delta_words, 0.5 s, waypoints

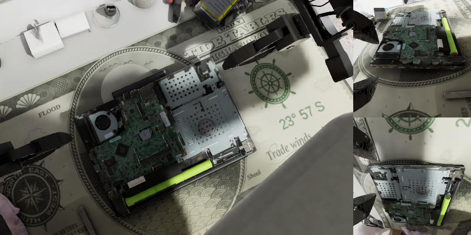R 121 770 317, -68 71 -20, -59 -69 -42, 63. L -237 773 145, 57 71 41, -70 68 -21, 64. Camera 870, 0 97 25, 100 0 0

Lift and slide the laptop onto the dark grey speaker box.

R right 13 up 37 away 9 tipaway 1 open 20 L left 15 up 38 near 3 tipaway 1 open 20
